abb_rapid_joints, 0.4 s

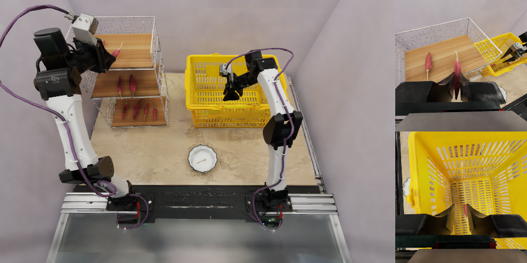R joints 11 126 133 -78 -49 -68, 441 -113 208, 5 77 -63, 100 -6 1, 34. L joints 14 90 129 -58 33 10, 388 307 472, 89 -34 -29, -36 -93 2, 12. Camera -162 17 957, 48 -1 -88, 0 -100 1
T_ROB_R: MoveAbsJ [10.8,126.2,132.5,-78.2,-48.7,-68.1], vmax, fine, tool0;
T_ROB_R: g_MoveTo 33.9;
T_ROB_L: MoveAbsJ [13.6,90.3,129.0,-57.9,33.2,10.2], vmax, fine, tool0;
T_ROB_L: g_MoveTo 12.1;

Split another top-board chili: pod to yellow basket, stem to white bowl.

T_ROB_R: MoveAbsJ [11.1,120.8,133.8,-79.9,-56.7,-62.9], vmax, fine, tool0;
T_ROB_R: g_MoveTo 34.7;
T_ROB_L: MoveAbsJ [17.6,83.8,122.1,-62.5,48.3,19.0], vmax, fine, tool0;
T_ROB_L: g_MoveTo 10.3;
